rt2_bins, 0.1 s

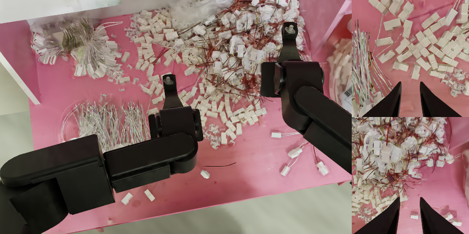R 526 -207 113, 37 2 -93, 2 -100 -1, 29. L 432 3 41, 21 3 -98, 17 -99 0, 26. Camera 117 -10 1053, 33 1 -95, 3 -100 0

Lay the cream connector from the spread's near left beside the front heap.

0 128 128 128 128 128 128 179 128 127 126 128 128 128 183
